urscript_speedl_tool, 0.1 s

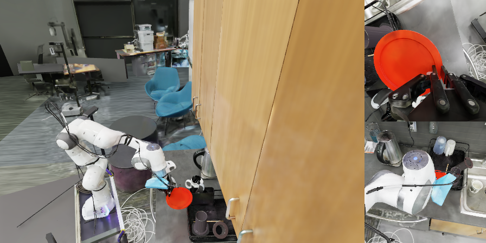R -85 998 829, 21 97 -10, -93 23 28, 14. Camera 1205, 0 51 86, 100 0 0

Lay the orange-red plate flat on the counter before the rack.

speedl(in_tool([0.002, 0.067, 0.030, -0.04, -0.01, 0.00]), a=5)
rq_move(255)
